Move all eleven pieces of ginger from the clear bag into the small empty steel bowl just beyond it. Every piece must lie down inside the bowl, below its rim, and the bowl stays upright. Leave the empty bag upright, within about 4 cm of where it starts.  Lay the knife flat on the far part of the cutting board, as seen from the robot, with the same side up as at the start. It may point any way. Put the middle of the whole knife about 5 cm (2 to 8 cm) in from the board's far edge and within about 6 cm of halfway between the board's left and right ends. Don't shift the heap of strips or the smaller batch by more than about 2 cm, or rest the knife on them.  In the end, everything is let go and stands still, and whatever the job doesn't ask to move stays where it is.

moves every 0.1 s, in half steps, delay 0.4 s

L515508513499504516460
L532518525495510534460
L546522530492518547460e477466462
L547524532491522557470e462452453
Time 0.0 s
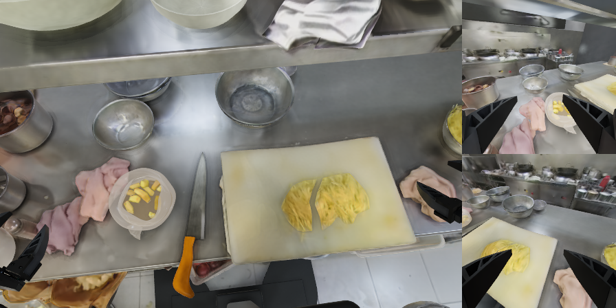C565 R602637296460558571587499549089e609605174 L402634275531528591595498468090e440648174

L548530526487528559483
L544528524487530557494
L540524523489534557500
L540522523489536555500e422444493
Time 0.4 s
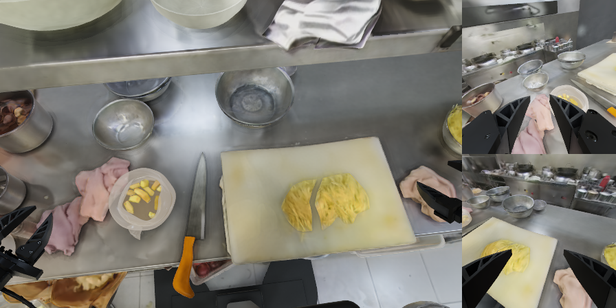C565 R602637296460558571587499549089e609605174 L409638281528541587587528459032e437645171

L536522521488538553500e412436501
L539528515484542553500
L537524517486544551500
L537524517486546549500
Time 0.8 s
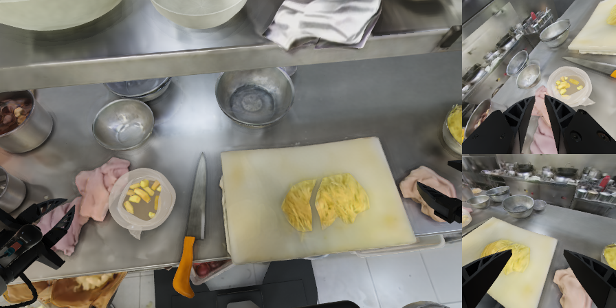C565 R602637296460558571587499549089e609605174 L417643286525559577557555439027e425636169

L535524517484548547500
L535524515484550545500
L531524515485550541500e421412578
L531526515483552539500e430406589
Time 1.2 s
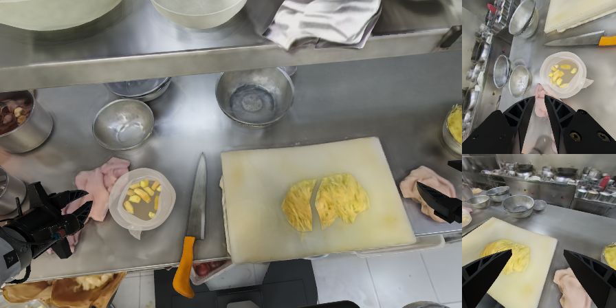C565 R602637296460558571587499549089e609605174 L423648290521575563513561422027e407623174

L531530513481554539500
L531530513481556537500
L529530512479558532500
L529530512479556530500
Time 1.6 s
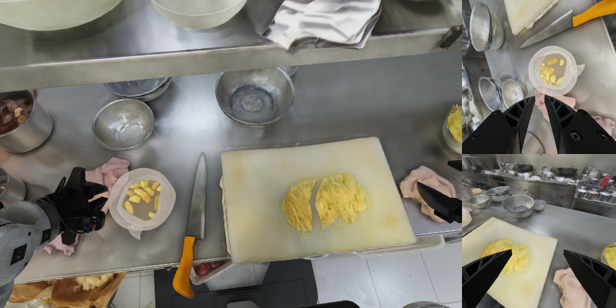C565 R602637296460558571587499549089e609605174 L430653293516587547466549420027e392608190

L531534511478556528500
L535538509476560524500
L535542509476560520500
L538546507474560518500
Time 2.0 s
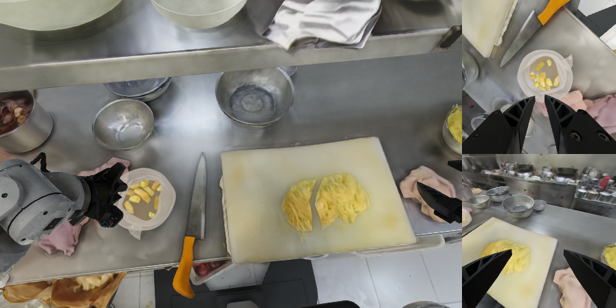C565 R602637296460558571587499549089e609605174 L437659296510595528427526437027e386589212

L536548505479550514500
L534546505483540511500
L518528500490522505500
L506508501496506502500
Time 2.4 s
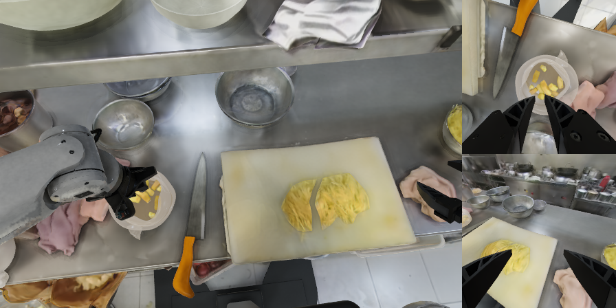C565 R602637296460558571587499549089e609605174 L444667297504600508404506473027e390576235

hold
hold
hold
hold
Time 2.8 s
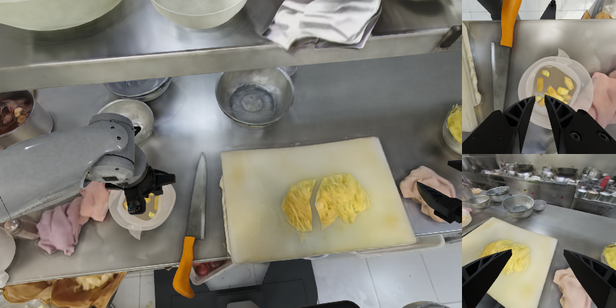C565 R602637296460558571587499549089e609605174 L448672298500600500401500490027e397572248

L500534496500492502500
L501566494500484502500
L499576488498490500500
L499568490
L499552492
L501538494
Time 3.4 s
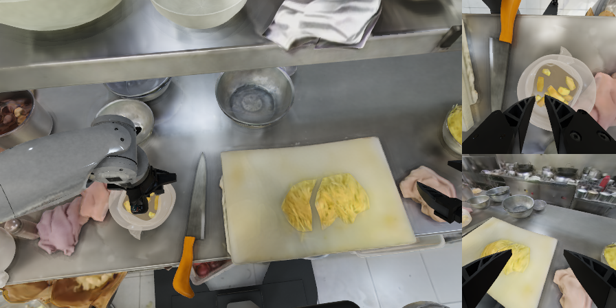C565 R602637296460558571587499549089e609605174 L449678298500600501401500484027e397574250

L500520498e513492515
L500506498e509486509
L498498504
hold
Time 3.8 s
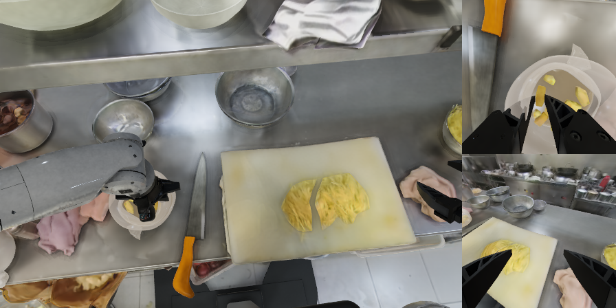C565 R602637296460558571587499549089e609605174 L448689297500600500402500483027e399578253

hold
hold
L498502500500498500500
L498504500
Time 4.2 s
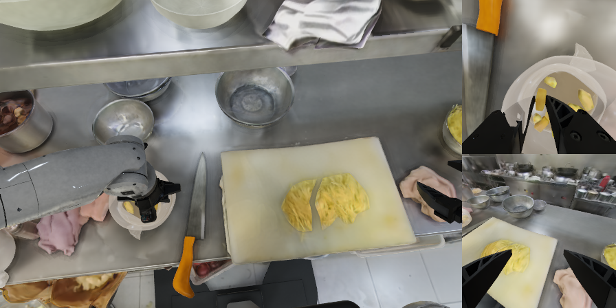C565 R602637296460558571587499549089e609605174 L449690297500600500401500483027e400577255

L500508500
L500510498e511490511
L500506498e511484511
L500500500
hold
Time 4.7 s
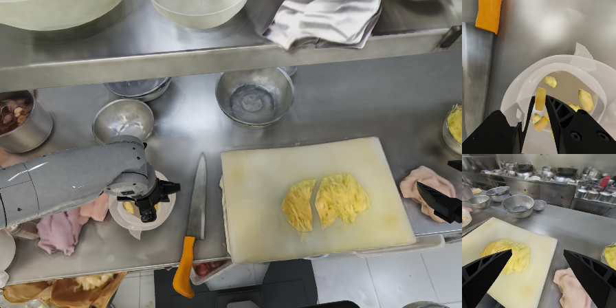C565 R602637296460558571587499549089e609605174 L448691297500600500402500482027e400577255

hold
hold
L500498498500500500473
L500496498500500500473
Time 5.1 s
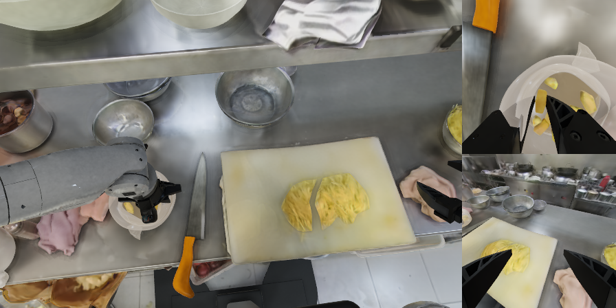C565 R602637296460558571587499549089e609605174 L449691297500600500402500482027e401576256

L500496500500500500485
L498498500500500500486
L498500500500500500486
hold
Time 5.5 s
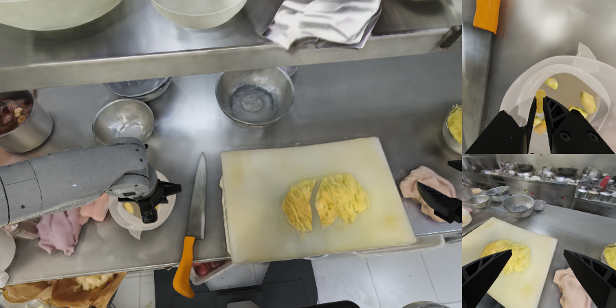C565 R602637296460558571587499549089e609605174 L449691297500600500402500482015e401575256

L498464500
L498428500
L494394522506496499490
L489376533510490497490
L467408578520478496490
L446450614531468495490
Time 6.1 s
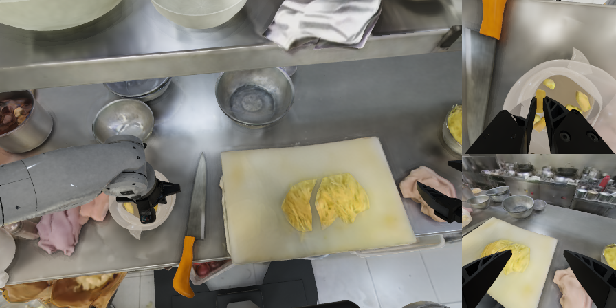C565 R602637296460558571587499549089e609605174 L448685296500600499402500482015e400573253

L435482625531462491490
L436494623531462487490
L434508619525466488490e495532512
L436514617521470488490
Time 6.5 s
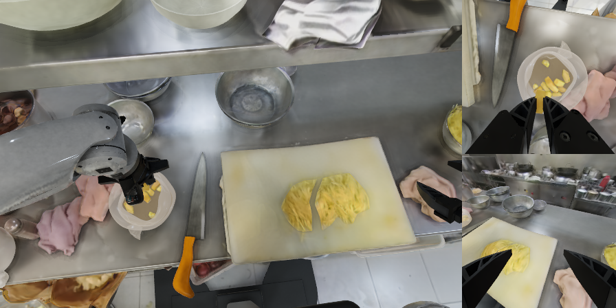C565 R602637296460558571587499549089e609605174 L442667310502599512405505468015e397568246

L445550604511484493490
L454582589
L476592552
L492586523
